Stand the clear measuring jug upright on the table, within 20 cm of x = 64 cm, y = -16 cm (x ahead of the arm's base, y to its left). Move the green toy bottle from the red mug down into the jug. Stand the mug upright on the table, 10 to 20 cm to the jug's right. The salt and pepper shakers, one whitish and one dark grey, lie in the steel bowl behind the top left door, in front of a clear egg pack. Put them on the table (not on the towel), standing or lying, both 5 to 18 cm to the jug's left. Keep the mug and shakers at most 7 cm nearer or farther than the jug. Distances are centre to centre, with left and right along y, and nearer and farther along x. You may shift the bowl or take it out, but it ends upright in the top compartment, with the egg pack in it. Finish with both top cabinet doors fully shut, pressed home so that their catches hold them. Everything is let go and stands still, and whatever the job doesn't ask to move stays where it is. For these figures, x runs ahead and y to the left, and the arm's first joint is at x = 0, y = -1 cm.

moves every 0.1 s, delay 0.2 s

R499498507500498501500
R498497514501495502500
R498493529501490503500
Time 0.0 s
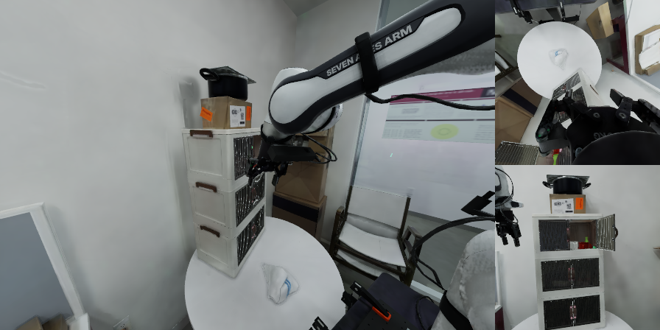C516 R511552369484597519407492463087e603475269

R496489542502486505500
R494487547502485506500
R493486551502484507500
R492486551503483507500
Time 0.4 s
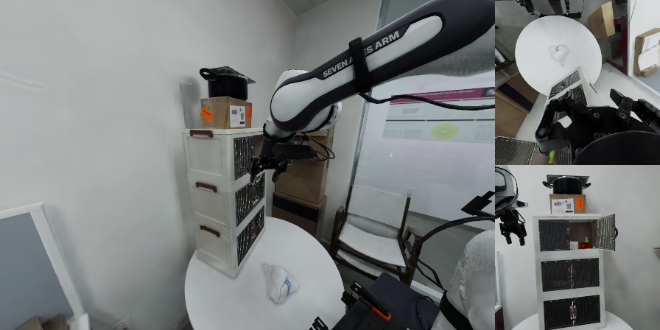C516 R513551376481596520411491456087e602475271

R492485552503483507500
R492487541503487506500
R493487542503487506500
R494486543504486506500
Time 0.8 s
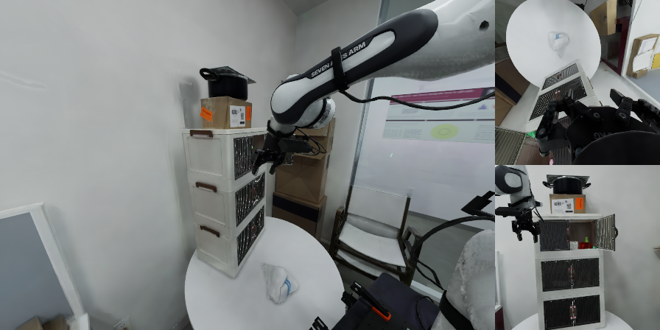C516 R513548389473594519419488443087e600473280

R495484548505484507500
R496486541505487506500
R497486543505487506500
R497486544505486506500
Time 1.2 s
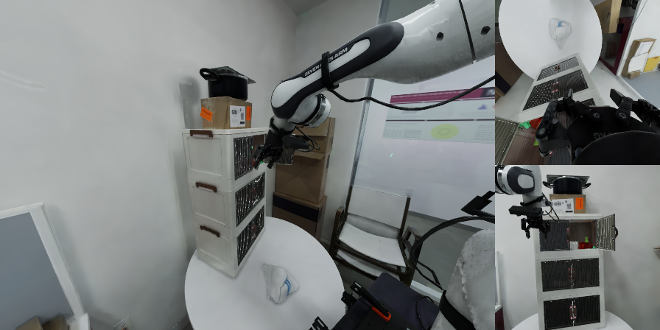C516 R514545400466592518428486433087e598473287

R498484549506484507500
R498487539504488505500
R499487540504487505500
R499486541505485506500
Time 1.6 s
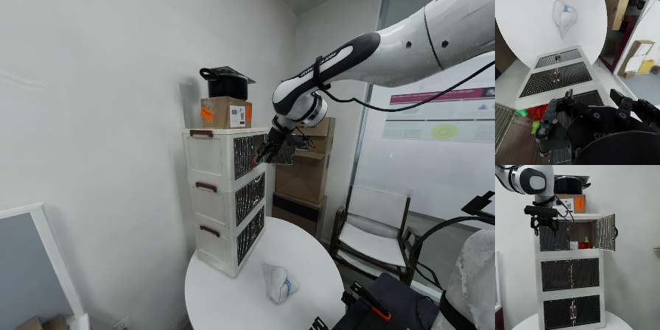C516 R515542412458589518437486424087e595473294

R500484544506484507500
R502483549507482508500
R503483552507481508500
R502485548507483507500
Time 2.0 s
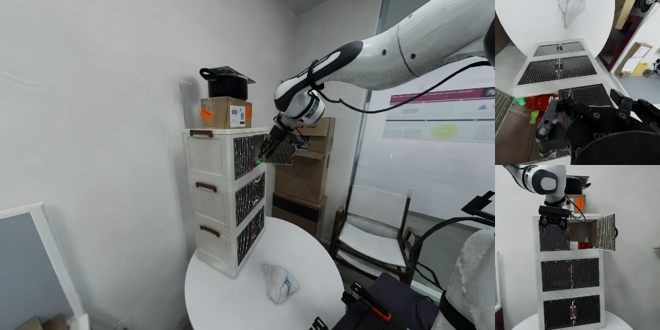C516 R516539423451585517448487416087e592474301

R502485550508481508500
R500485551508479509500
R499488541507483507500
R498489541507482508500
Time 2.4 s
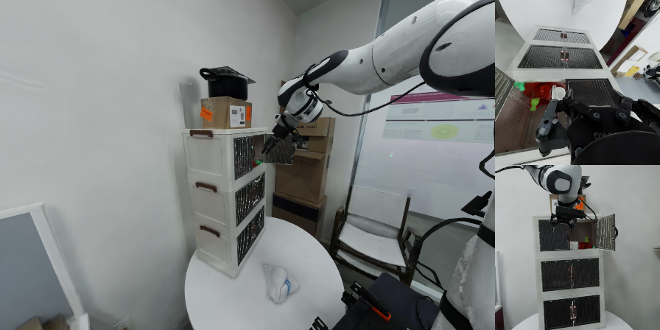C516 R518536435442580514464490407087e588476311

R495490539508480509500
R489491533509477510500
R486494529509476511500
R475501520507482508500
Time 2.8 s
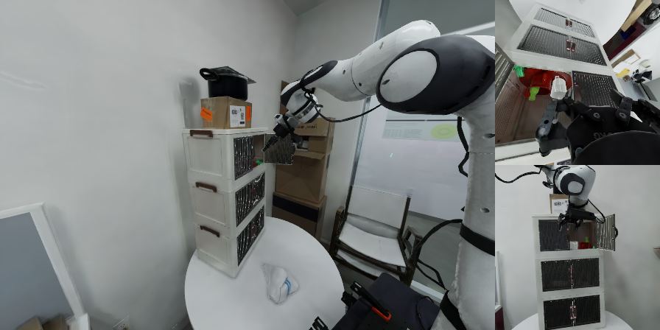C516 R518534444434575508481493402087e584481322

R466505513505487506500
R458508507504492503500
R454508502503495503500
R461505498503498502500
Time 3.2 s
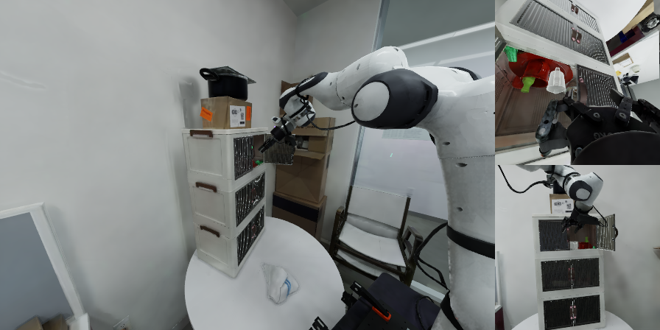C516 R512536449429570500498498400087e581487332

R469504495503499502500
R492500490502501502500
R513498484501503502500
R529496476501505502500
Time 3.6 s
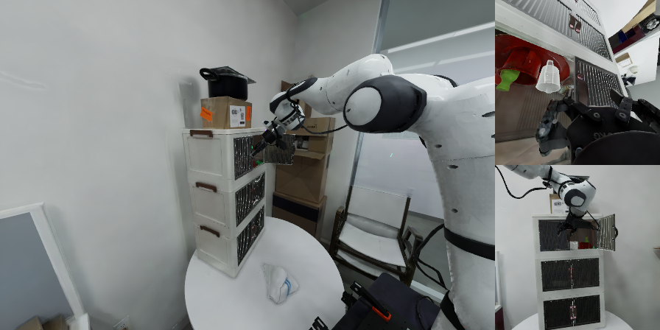C516 R500540447428570498502499400087e578488333

R538493467501506502500
R539492461501504502500
R538492453501504502500
R535494449502504501500
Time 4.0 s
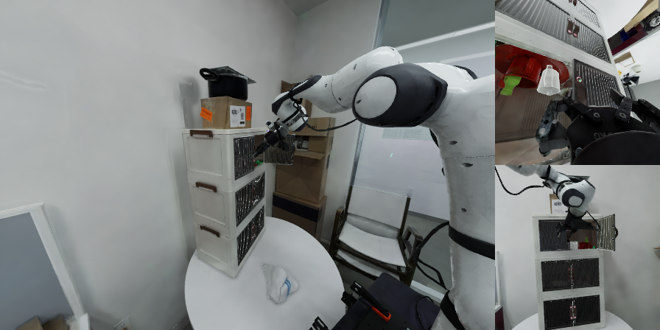C516 R505541444428569501497499400087e581485328

R531496450502504501500
R528498446503504500500
R525499444503504500500
R522499446503504500500
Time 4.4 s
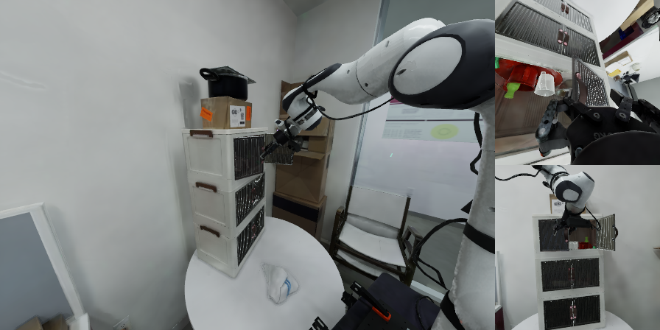C516 R514539434427568504493497400087e587478316

R517499443503504499500
R513499442503504499500
R510499445503505499500
R506499444502506499500
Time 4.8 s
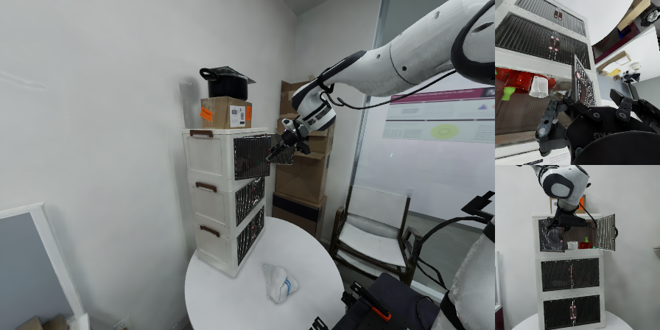C516 R520539421427568507489498401087e594474302

R503499443502506499500
R502499446502506499500
R496499445502506499500
R491499445502506499500
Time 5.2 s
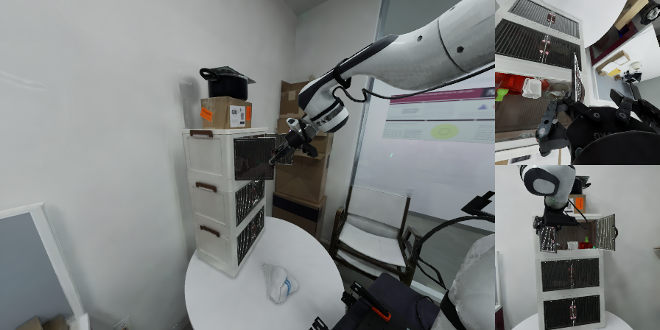C516 R521539407428568510485498401087e600473288

R490499449502506499500
R487498451502506499500
R487498455502507500500
R488498461502506500500
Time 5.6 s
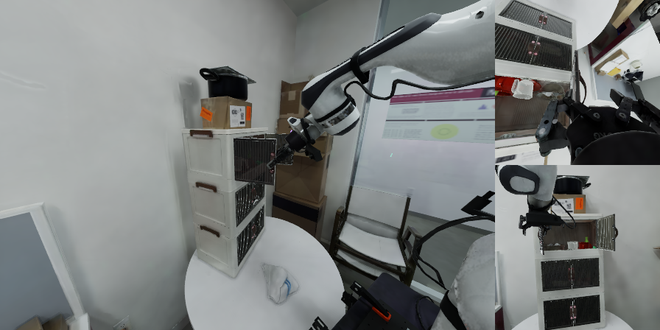C516 R517539393428569513481498402087e605474275

R500497476502505500500
R511496489502504501500
R519496500501503501500
R521496504501503501500
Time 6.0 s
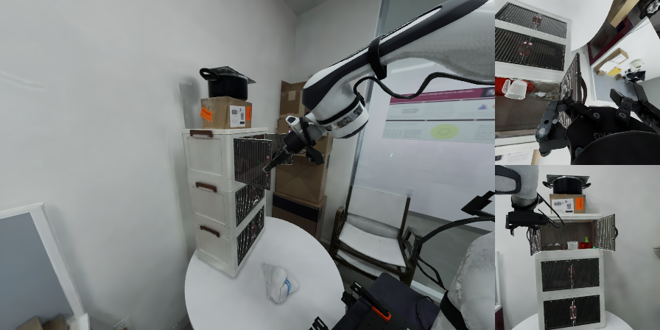C516 R513539382430569516478499403087e608477267

R520497505
R518498504
R517498502
R517498501
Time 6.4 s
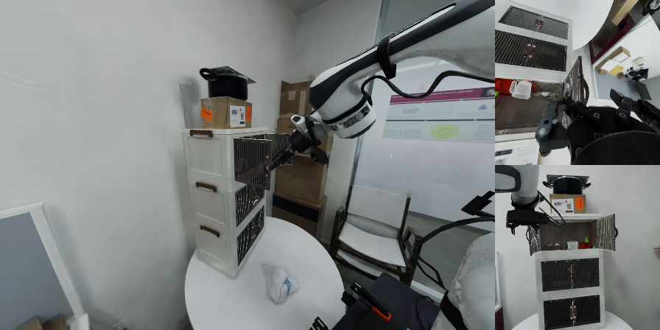C516 R517538383429568518475499403087e609477265

R517498500
R515498499
R512498498
R509498498
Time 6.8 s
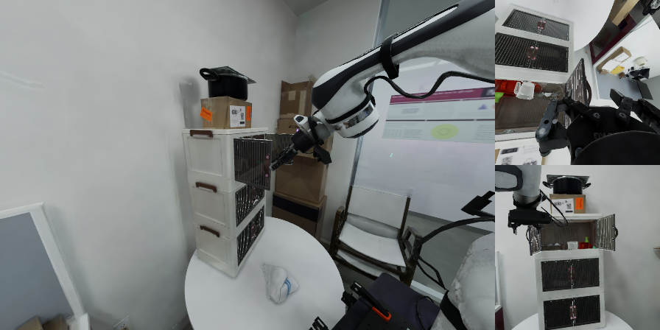C516 R520538385429568518474499404087e610478264

R508499497
R507499497
R507499498
R505499498
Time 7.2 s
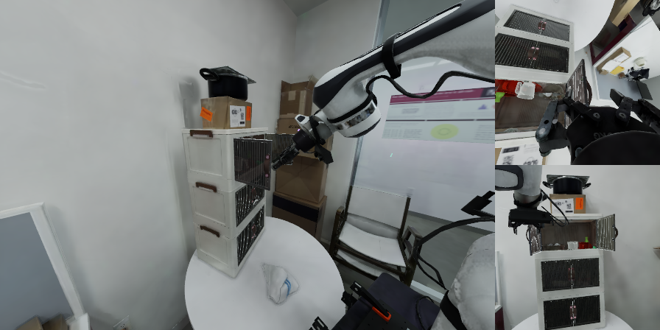C516 R521538385429568518474499403087e610478264

R503499499
hold
hold
hold
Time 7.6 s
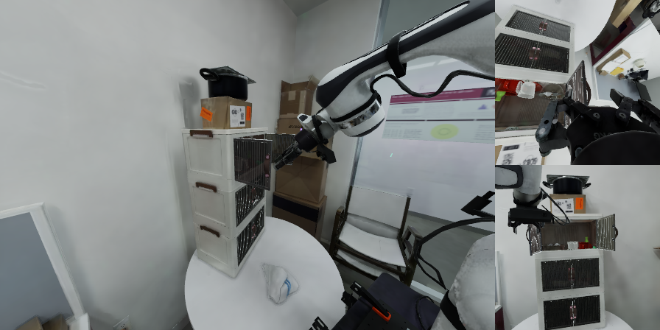C516 R522537384429568518475500403087e610478263

hold
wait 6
R504502505500500500460
R510503509500500500460
R518505521500500500460
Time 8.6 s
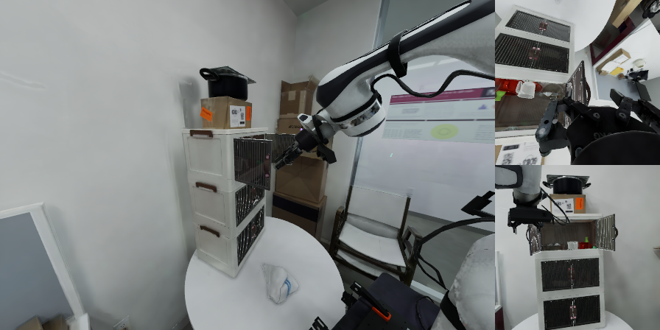C516 R523537384429568518475500403085e611478263

R523506532500500501467
R522504535500500501477
R517502543500500501486
R511499548500501501495
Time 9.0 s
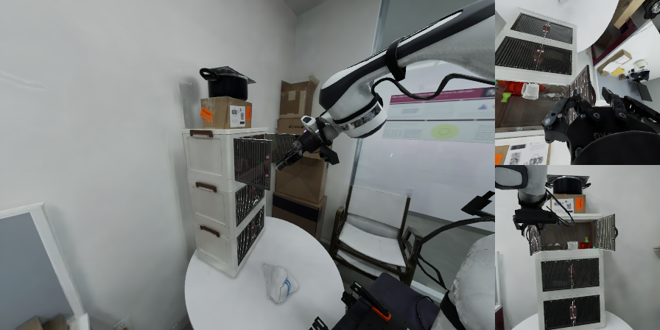C516 R528539388429568519474500403052e610478265

R507498552
R501497556
R496496558499501502500
R493496559
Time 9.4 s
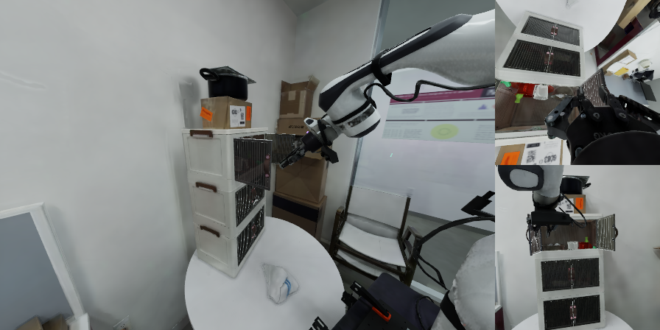C516 R534540400429568521473501404042e608475273

R488495560500501503500
R485495560500501503500
R483494559500501503500
R480494559500501504500
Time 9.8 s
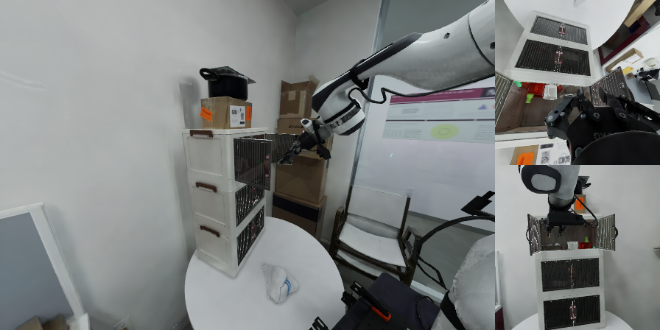C516 R535540414429567522471500404042e603473286

R479495559500501504500
R478495558500501504500
R476496558501501504500
R474497558501501504500
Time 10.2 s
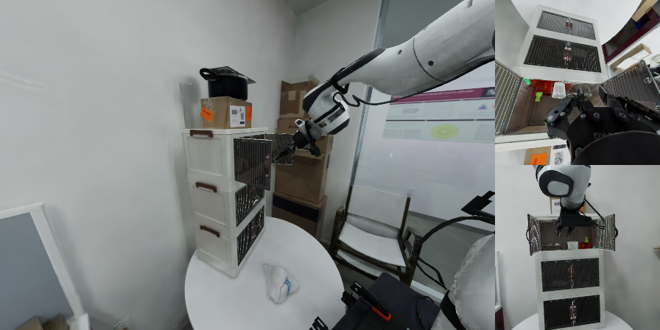C516 R532539429429566523469500405042e597474299

R473497557501501504500
R471499557501500504500
R470501556501500504500
R471502553501501504500
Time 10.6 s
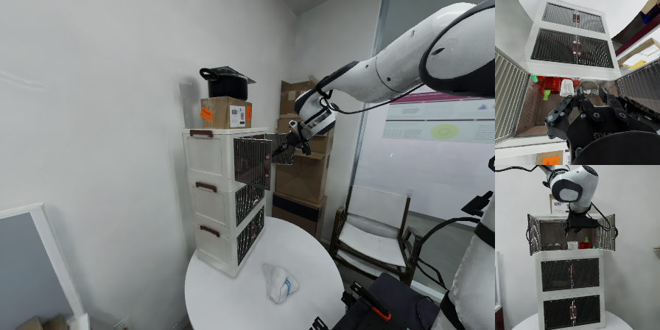C516 R528540443428565525467500406042e590476312

R476501543501501503500
R478502536501500504500
R479501530501500504500
R480500526501500504500
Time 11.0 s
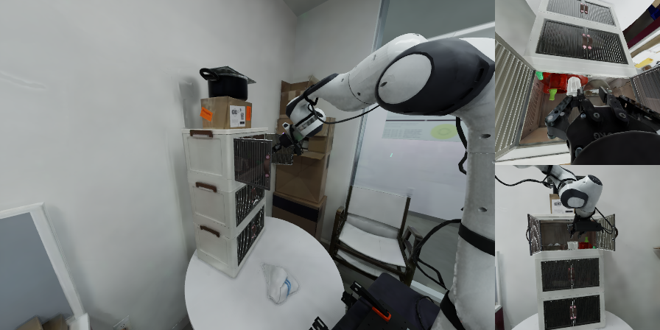C516 R522542455427564526466500406042e585481323

R481500523501500504500
R482499520501500504500
R483498517501500504500
R484498515501500504500
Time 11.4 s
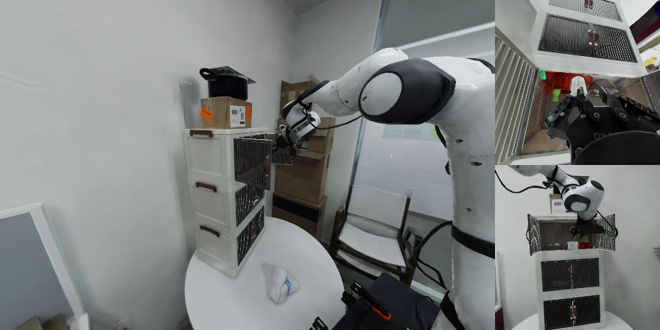C516 R519544462427563527466500406042e582484328

R484497514501500504500
R484497514501500504500
R484497513501500504500
R486497511501500504500
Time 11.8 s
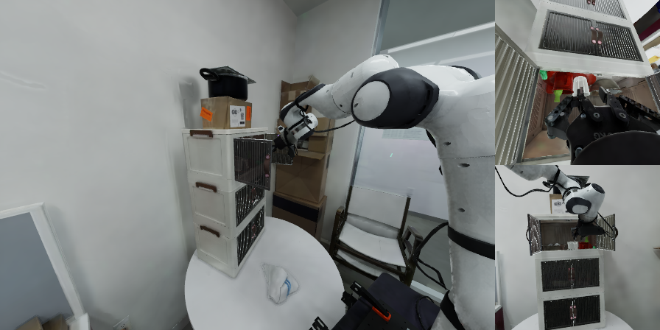C516 R518545464426562527466500406042e581486331

R488496509501500504500
R489495507501500503500
R490494505501500503500
R489494505501500503500
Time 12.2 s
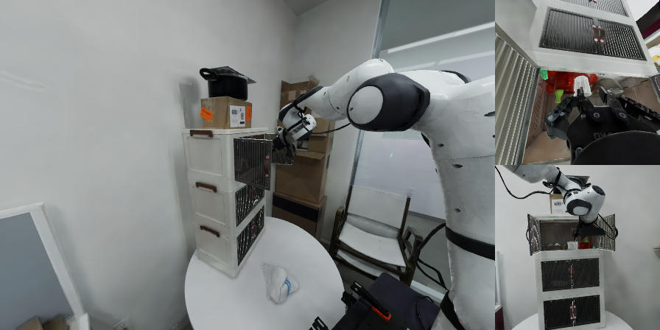C516 R517546466426562527466500406042e580488333

R490494504501500503500
R491496504
R494498504
R497499503
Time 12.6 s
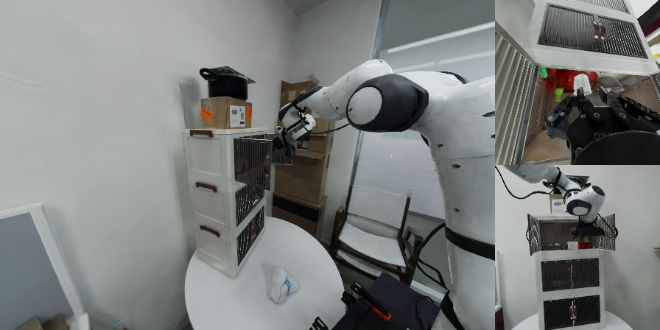C516 R515545467425560527466500406042e580488333

R500500502
hold
hold
hold
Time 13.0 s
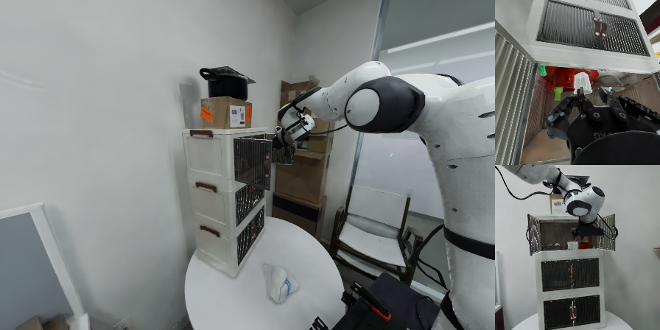C516 R514545467424559527466500406042e580489334

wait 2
R496502501
R492505503500499501500
R482511508500497502500
R474518514501496502500
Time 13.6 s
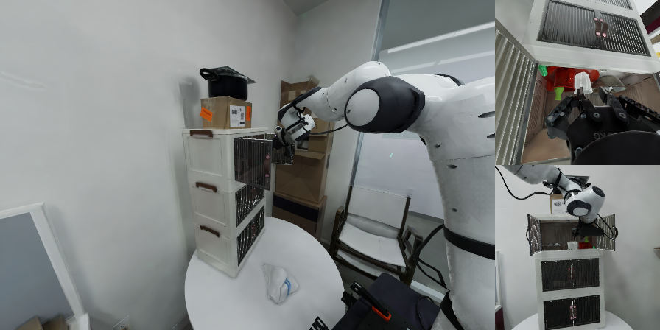C516 R514545468424559528466500406042e579489334

R467524519501495503500
R463527523501494503500
R472520519501496502500
R475517518501496502500
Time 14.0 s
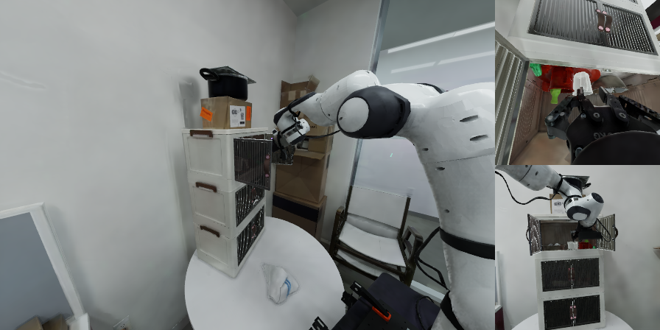C516 R506549470422557526469500405042e577493338

R477513516501496502500
R479509513500497501500
R481509510
R487506506
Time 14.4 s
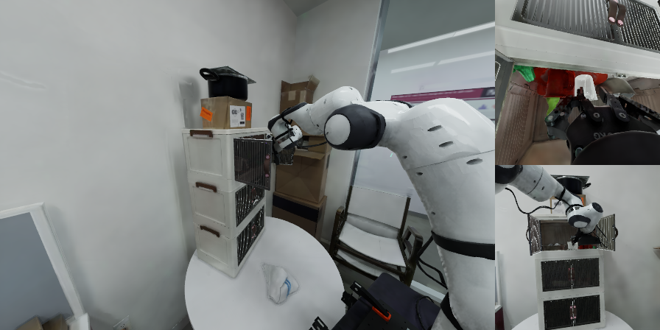C516 R499555475420555524472500404042e574500345

R492503503
R495500502
R497498500
R498498499
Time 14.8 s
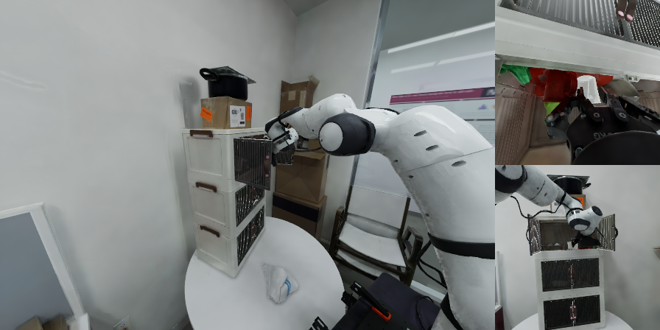C516 R495557477420555523473501404042e572503348

R498499499
R498500498498500500460
R499501498499499500460
R499501498499499500461
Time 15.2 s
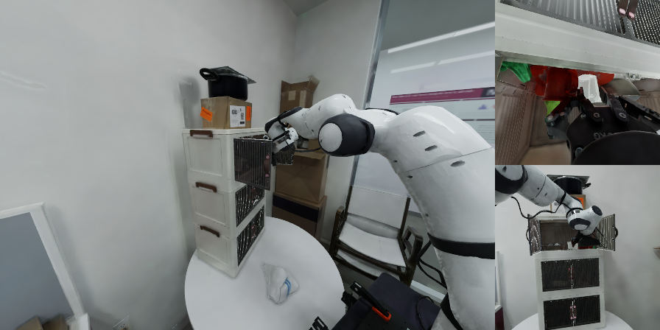C516 R495557477420555523473501404040e572504348

R500501499499499500470
R500501499500500500479
R501501500500500500479
R501501500500500500479
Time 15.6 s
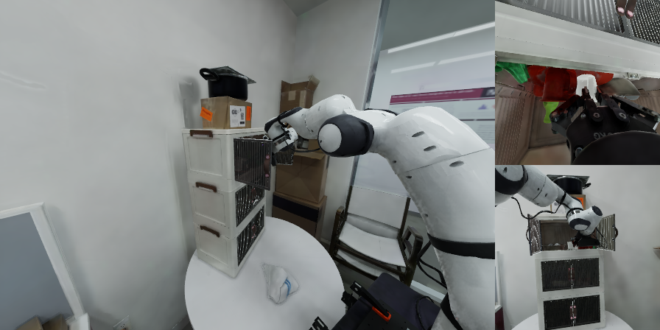C516 R494557477419555522474500404020e572504348

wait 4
R502497499
R502494499
R504483496
R507472494
R510459490
R514450486
R513460486
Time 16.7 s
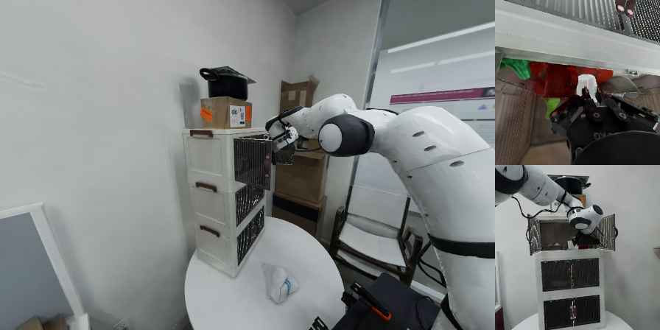C516 R495554477419554522473500404020e573503348

R510474488
R506489490
R504500491
R504503492
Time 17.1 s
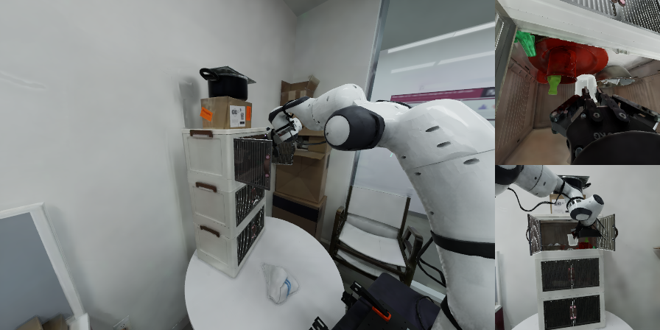C516 R498542476418553522474500404020e575500345

R504502492
R503500493
R502498493
R501497495
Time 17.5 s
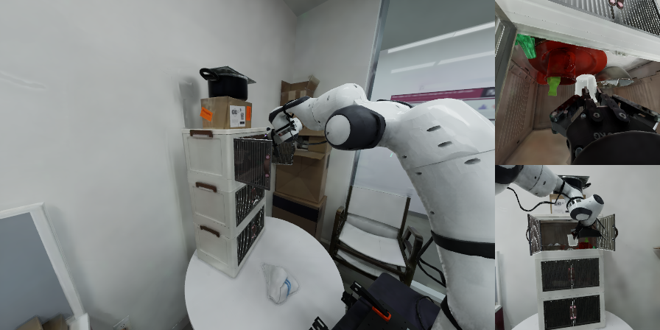C516 R498543475419554522474500404020e575499345

R500497496
hold
hold
R500502502
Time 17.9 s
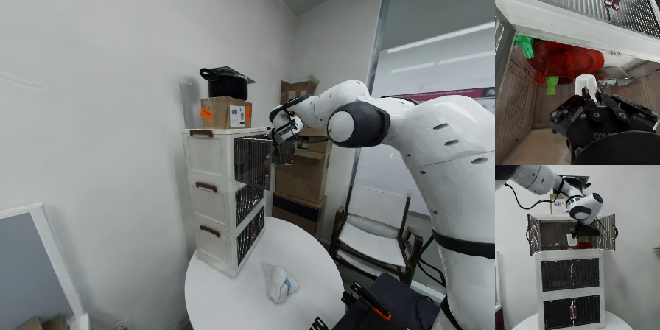C516 R499542473419555522474499403020e576498343

R500502503
R500501503
R499500503
R499500503
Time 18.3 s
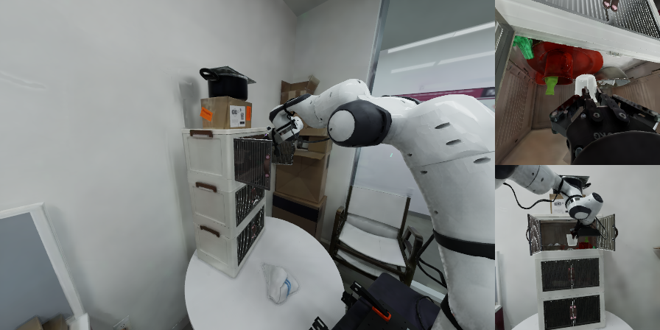C516 R499542473419555522474499403020e576497343

R499500503
R499500503
R499500503
R505500499
R512500496
R525499488
R536498480
R542496474
R546492469
R547490466
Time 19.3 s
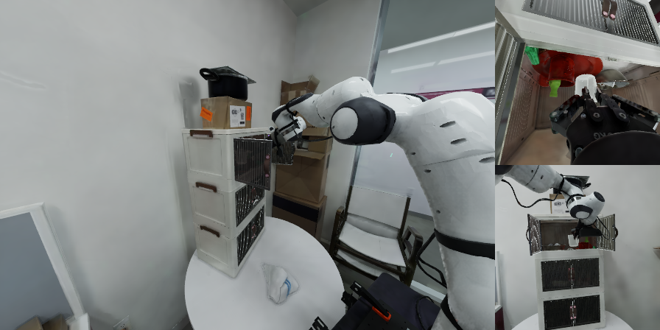C516 R505543472420556523472499404020e577495341

R547490463
R535492468500497501490
R535496470500497501490
R537500472500497501490
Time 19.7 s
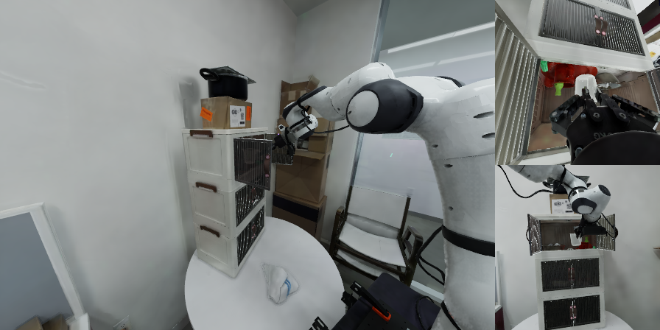C516 R518541467420556524471500404020e583489335

R542504472500497501490
R535503477501497501490
R533511480501497501490
R531519483501497501490
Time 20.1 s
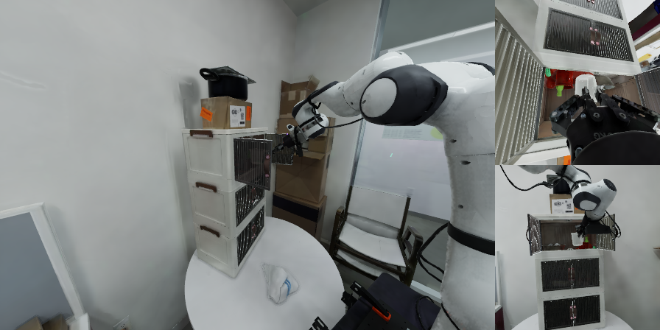C516 R529541462420556524471499404020e587485330

R532527484500497501490
R524522487500497502490
R521525490500497502490
R518528494501498502490
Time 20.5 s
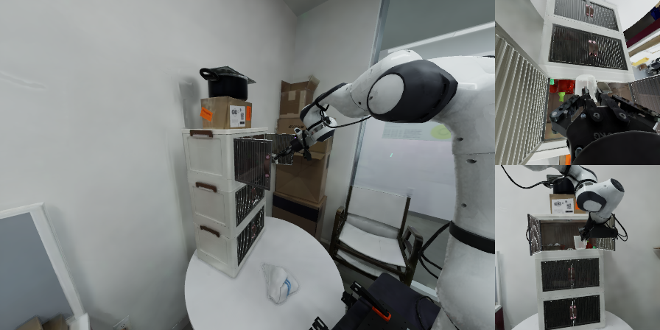C516 R539547460421557523471499404020e589484329

R518534497501498503490
R514528498501498503490
R513532501501499503490
R513534502502499503490
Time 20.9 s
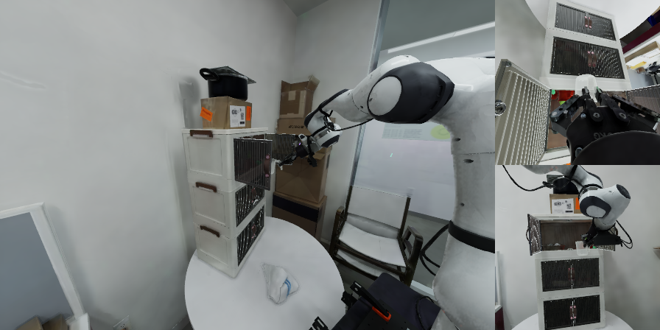C516 R545557458422558522472499404020e590484330

R513538503502499503490
R511531504502499503490
R511533505502500503490
R510534506502500503490
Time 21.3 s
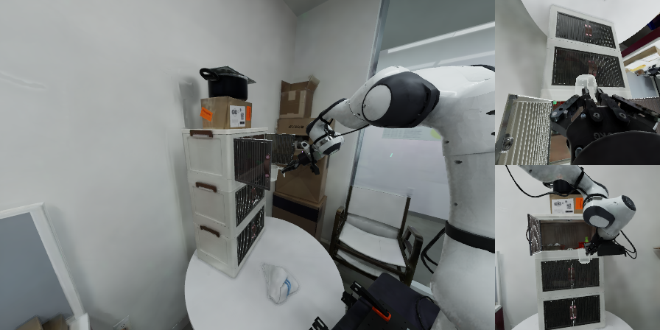C516 R550568458422558522472498404020e591486333

R511539506502500503490
R509531505502500503490
R510534506503501503490
R510535506503501503490
